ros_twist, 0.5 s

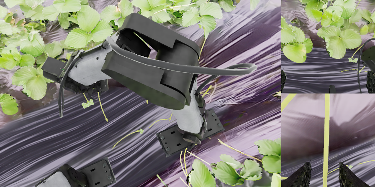R 294 26 496, 34 -15 -93, -34 -94 3, 35. L 278 234 806, 46 0 -89, 1 -100 1, 94. Camera -8 -16 1127, 30 -12 -95, -41 -91 -1

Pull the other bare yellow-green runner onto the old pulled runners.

right_twist: {linear: {x: -0.002, y: -0.002, z: 0.000}, angular: {x: -0.01, y: 0.01, z: 0.01}}
right_gripper: {position: 0.036}
left_twist: {linear: {x: 0.000, y: 0.000, z: 0.000}, angular: {x: 0.00, y: 0.00, z: 0.00}}
left_gripper: {position: 0.094}
